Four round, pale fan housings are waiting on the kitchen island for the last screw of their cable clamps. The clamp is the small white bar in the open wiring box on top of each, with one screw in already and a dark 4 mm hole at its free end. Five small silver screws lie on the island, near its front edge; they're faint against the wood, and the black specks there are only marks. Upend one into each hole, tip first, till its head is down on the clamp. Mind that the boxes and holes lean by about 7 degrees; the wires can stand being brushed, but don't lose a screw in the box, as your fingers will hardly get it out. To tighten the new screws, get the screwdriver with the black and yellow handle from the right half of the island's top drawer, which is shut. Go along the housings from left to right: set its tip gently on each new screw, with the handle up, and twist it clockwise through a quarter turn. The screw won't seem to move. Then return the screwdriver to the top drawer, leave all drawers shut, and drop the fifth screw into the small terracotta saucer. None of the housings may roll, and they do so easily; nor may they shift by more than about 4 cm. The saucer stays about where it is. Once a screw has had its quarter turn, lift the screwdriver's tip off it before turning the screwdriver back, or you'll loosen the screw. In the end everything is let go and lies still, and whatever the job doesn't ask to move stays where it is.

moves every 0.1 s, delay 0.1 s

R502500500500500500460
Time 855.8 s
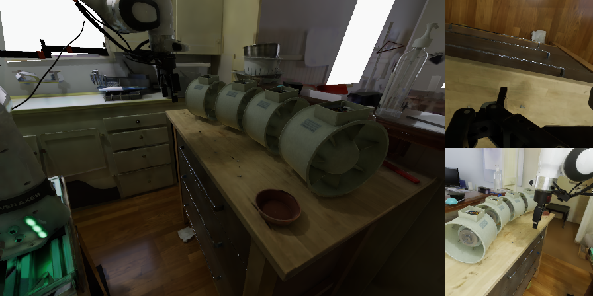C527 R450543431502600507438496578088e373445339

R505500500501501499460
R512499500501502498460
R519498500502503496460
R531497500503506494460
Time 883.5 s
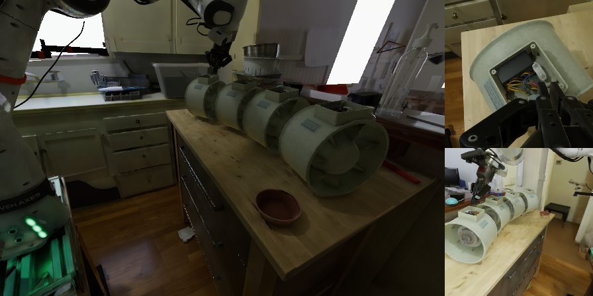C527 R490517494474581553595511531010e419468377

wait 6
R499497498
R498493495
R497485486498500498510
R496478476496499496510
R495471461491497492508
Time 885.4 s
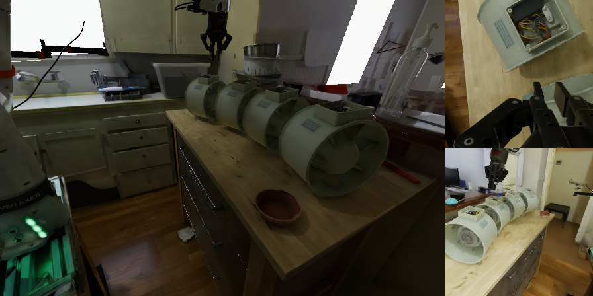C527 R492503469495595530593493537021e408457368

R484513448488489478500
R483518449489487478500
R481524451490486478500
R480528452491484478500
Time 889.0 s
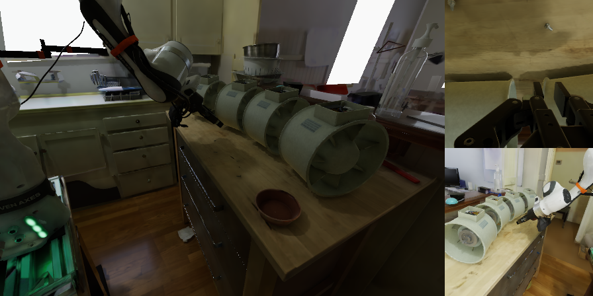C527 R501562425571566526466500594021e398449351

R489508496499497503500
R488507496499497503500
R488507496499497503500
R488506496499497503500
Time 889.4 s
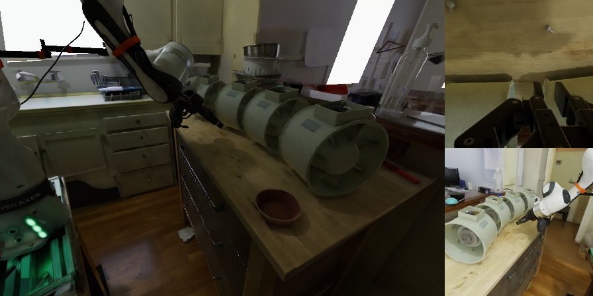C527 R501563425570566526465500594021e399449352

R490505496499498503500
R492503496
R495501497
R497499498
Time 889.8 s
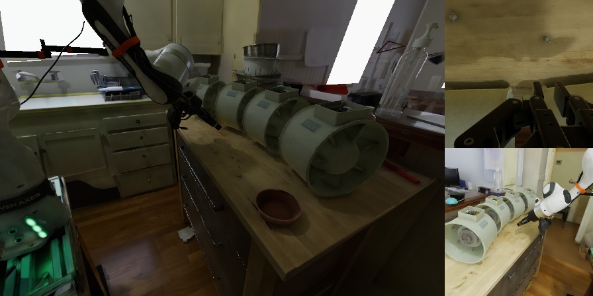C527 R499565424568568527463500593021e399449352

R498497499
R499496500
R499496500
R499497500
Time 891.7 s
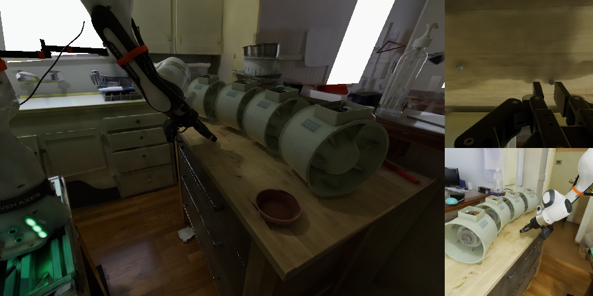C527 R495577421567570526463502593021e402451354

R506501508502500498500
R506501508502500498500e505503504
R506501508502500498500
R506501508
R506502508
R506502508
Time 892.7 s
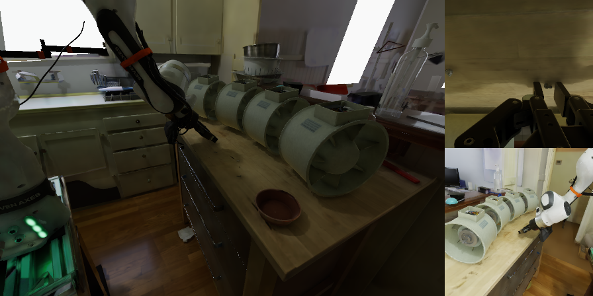C527 R496578423568568527463501593021e403451356

hold
R500501498
R500501498
R500501498
R500501498
R500501498
R500501498
R500501498
R500501498
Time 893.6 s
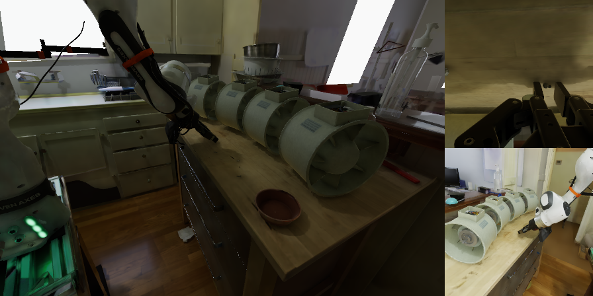C527 R496578424568568527463500593021e404452356

R499501498500500501480
R499501498500500501480
R499501498500500501482
R499501498500499501491
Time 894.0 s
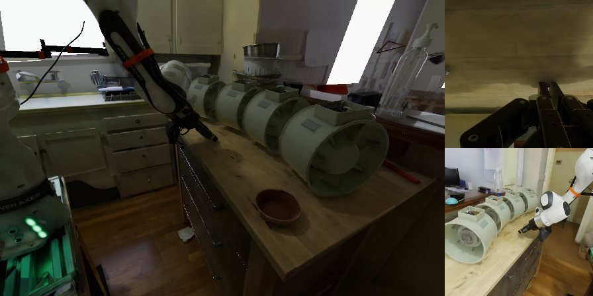C527 R497578423569568527463500593008e404452356

R498501499500499501494
R497501500500499501494
R497501500500500501494
R497501501
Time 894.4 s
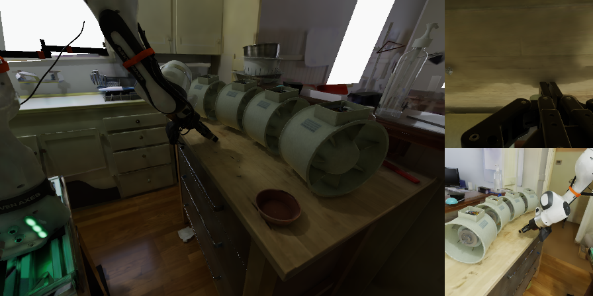C527 R497578423568568527463501593007e404452356

R497501501
R497501501
R497501501
R497501501
R497501501
R497501501
R497501500
R498501500
R498501500
R498501500
R498501500
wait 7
R499496500
R499492500
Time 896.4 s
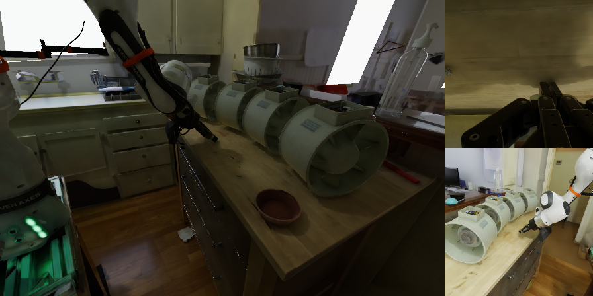C527 R497578423568568527463500593007e404452356

R499481498498498499494
R501469497496497497494
R504453494493495494494
R507438492491493491494
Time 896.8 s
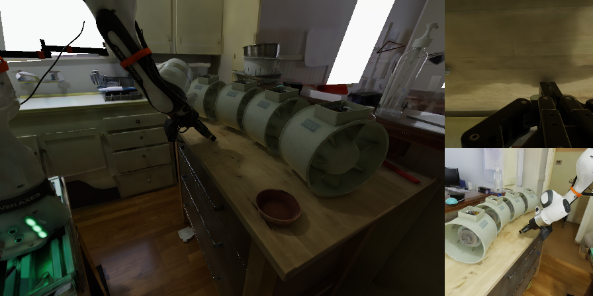C527 R495576424565571526461501592006e403451355

R507429491488490488494
R506426489486488487494
R505428489484487486494
R504432488483487486494
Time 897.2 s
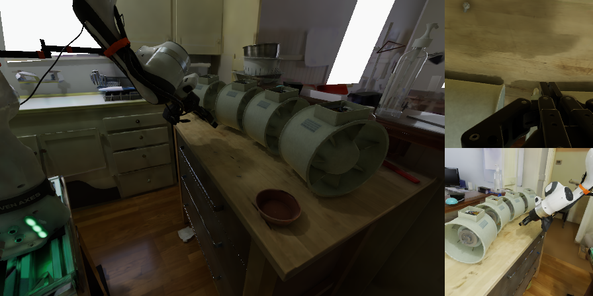C527 R496561424567569526452514587006e395448349

R504436489483487486494
R505438490482487486494
R505441492482486486494
R506443494483486486494
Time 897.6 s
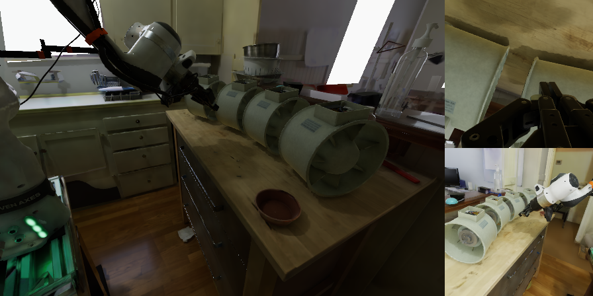C527 R497544425570566527442532575006e386446344

R506446497483486486494
R505448500483486486494
R506450504484485487495
R506451508484485487495
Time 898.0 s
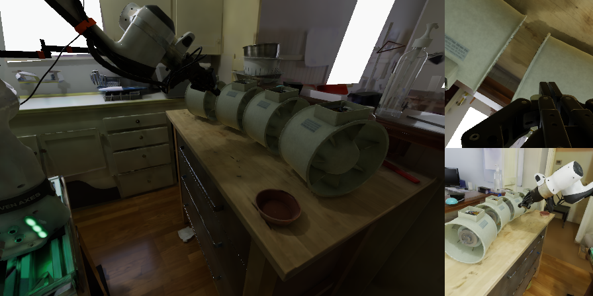C527 R498530427573562529435549559006e380445340

R508452511484484488495
R510453513485484488495
R513456514485483489495
R514459515485483490495
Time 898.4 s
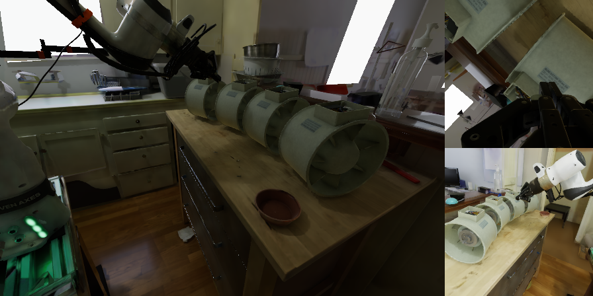C527 R499518432573559534432562539006e377445338

R515463516485482491495
R515467518485482491495
R516472519485481492495
R517476520484481493495
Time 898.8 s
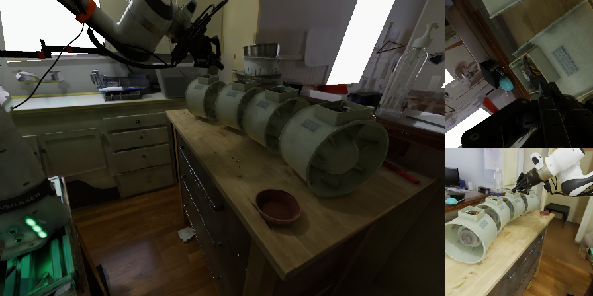C527 R501508437571557541432572517006e379445336

R518480521484481494495
R519483522483481495495
R520488521482481496495
R520492520481481497495
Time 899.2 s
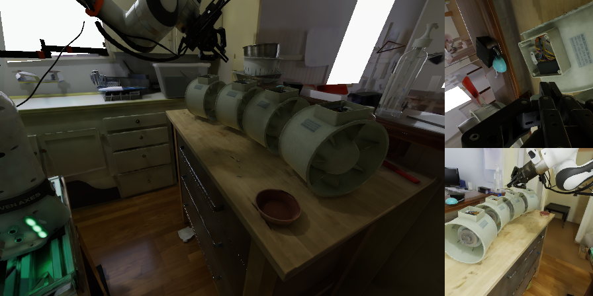C527 R505502443565559548436576494006e384445336

R520496520481481497495
R520498519480480498495
R520502518480480499495
R521504518479480499495
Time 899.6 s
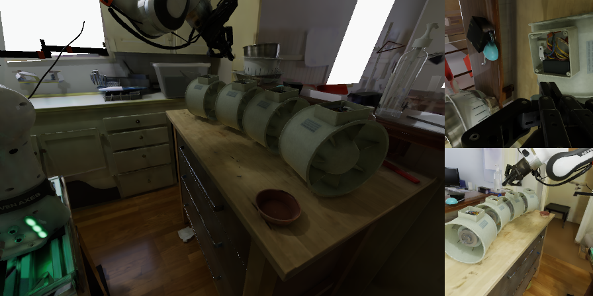C527 R511502448558564550442576469006e390446341

R522508517479480499495
R523512516479481499495
R523517515480483499495
R521518513483485500495
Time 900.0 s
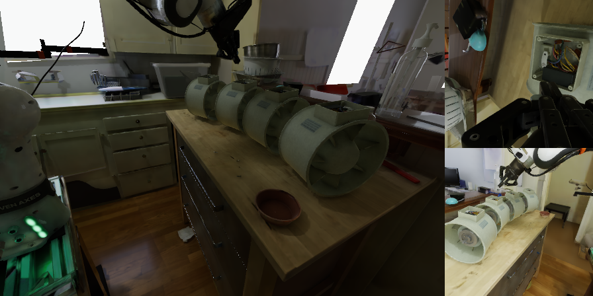C527 R517505452550572548452569446006e393447350

R517517512485488501495
R515515508488491501495
R512512506491493502495
R508509505493494502495
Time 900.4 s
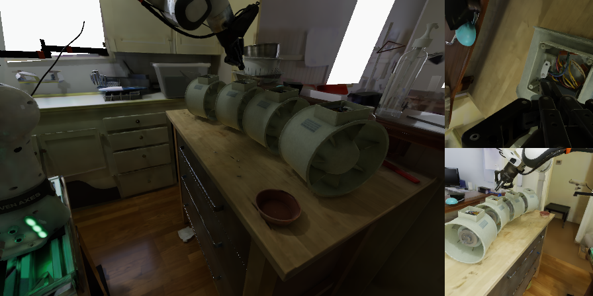C527 R522511454547577544460563433006e395450361

R505507504494495503495
R503505504495495503495
R501505505496496504495
R501505505497497504495
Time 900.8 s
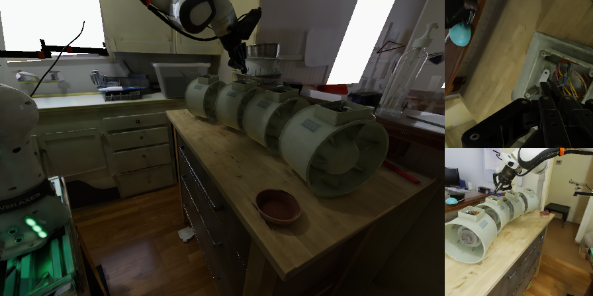C527 R525514455546578542463560429006e397452365

R500505505498497504495
R499503504498497504495
R498501503498498504495
R497499503499498503495
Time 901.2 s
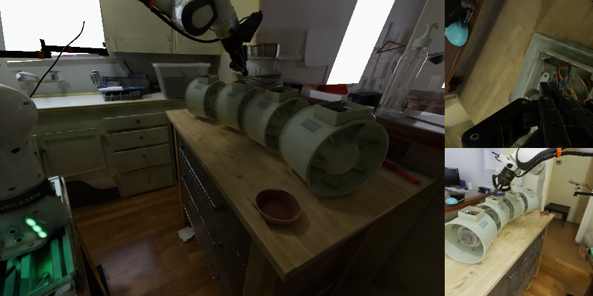C527 R526516455546579541464559428006e398453366

R496498503499498504495
R496497503499498504495
R496497503499498504495
R496498502499498503495
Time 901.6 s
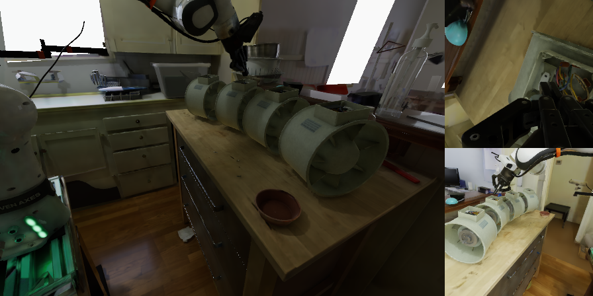C527 R526516455545579541464558427006e398453367

R497499502
R498501501
R499502500
hold
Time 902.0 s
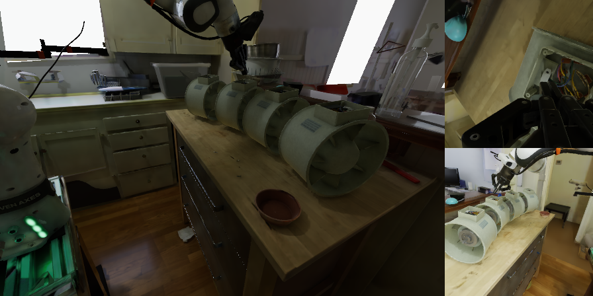C527 R525515456543580541464557426006e398453367

hold
hold
hold
hold
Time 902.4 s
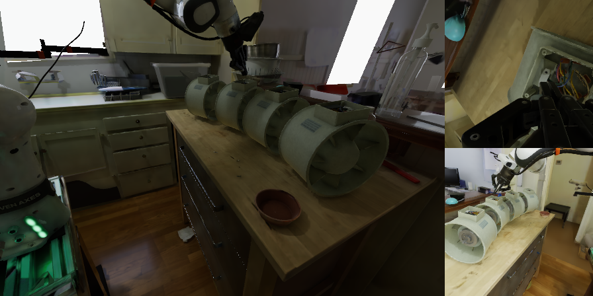C527 R525516456542581541464557426005e398453367

hold
R504504503e502503505
R512513508e508509515
R516518511e511512520
R515516509e510511518
R511510506
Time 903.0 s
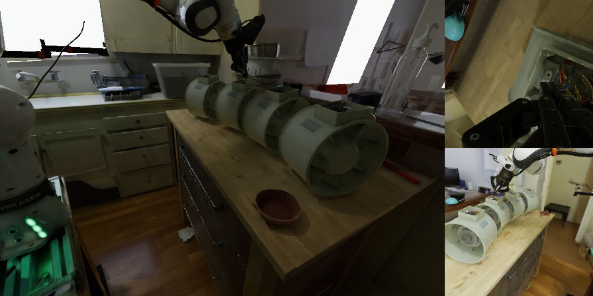C527 R527519457541581542464557426005e400454369

R507503504
R504498503
R503496501
R502496501
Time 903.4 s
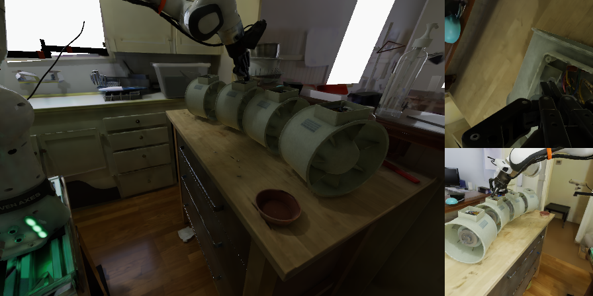C527 R529521459542581541463556426005e401456372

R501498500
hold
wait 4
R500501500
R500502499
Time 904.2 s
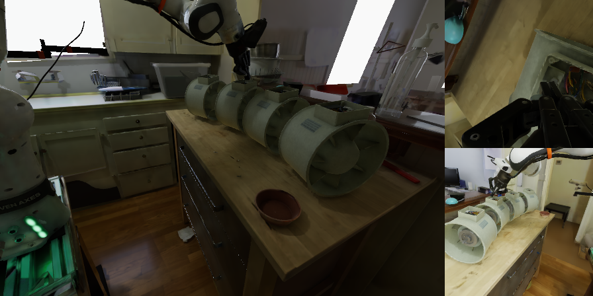C527 R529520459542581541464557426005e401456372

R500503499
R500505499
R500505499
R500505499
R500504500
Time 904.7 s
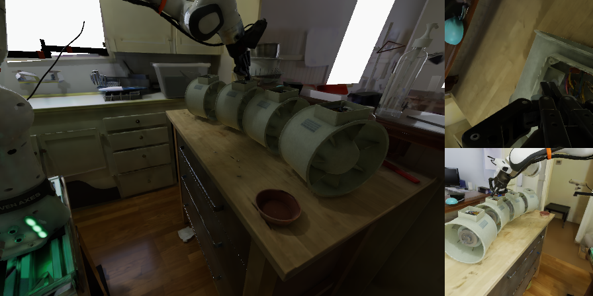C527 R529521459543581541464557426005e401456372

R501503500
R501503500
R501503499
R501502500
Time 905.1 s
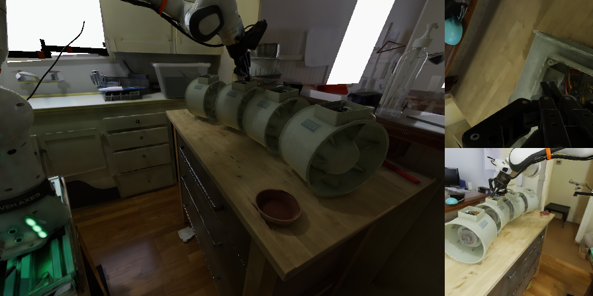C527 R530521459542581541464557426005e402457372

R501502500
R501503500
R501503500
R501503500
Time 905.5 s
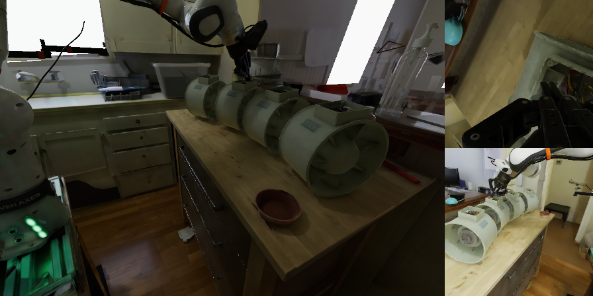C527 R530522459542580541464557426005e402457373

R501504500
R501504500500500499495
R501504500499501497495
R500504499499501494495
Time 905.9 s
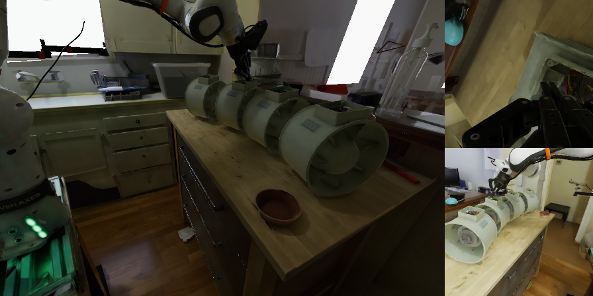C527 R530522459543580542464558427005e402457373

R498504499499501492495
R495504498498501489495
R493504497497501487495
R491504496497501487495
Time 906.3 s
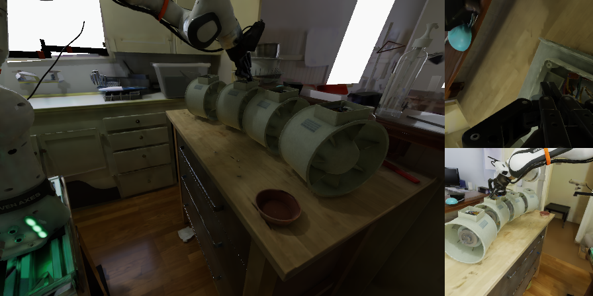C527 R532522460551575542470561427005e401457374

R489504495498502487496
R489503494499502492496
R489503494499502497496
R490503494
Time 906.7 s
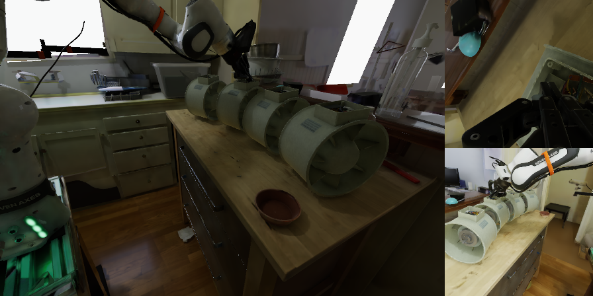C527 R532522460562568540478563426005e399457375

R491503495
R491503495
R491503495
R491503496
